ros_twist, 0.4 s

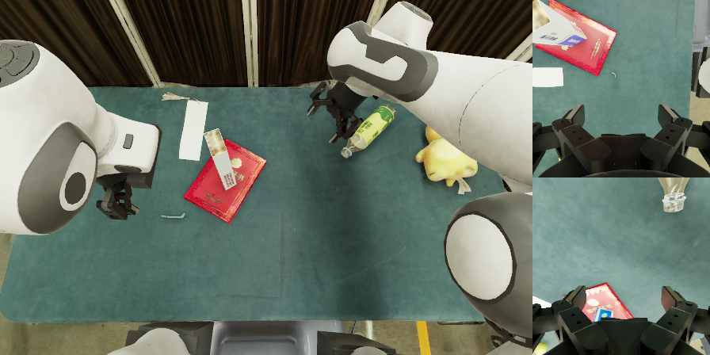R 587 -103 154, -22 36 -91, -78 -63 -6, 84. L 335 260 317, 0 0 -100, -100 -2 0, 85. Camera 161 11 864, 36 2 -93, 8 -100 1

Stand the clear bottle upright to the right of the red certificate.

right_twist: {linear: {x: 0.048, y: -0.123, z: -0.030}, angular: {x: -0.36, y: -0.29, z: 0.12}}
right_gripper: {position: 0.085}
left_twist: {linear: {x: 0.000, y: 0.000, z: 0.000}, angular: {x: 0.00, y: 0.00, z: 0.00}}
left_gripper: {position: 0.085}
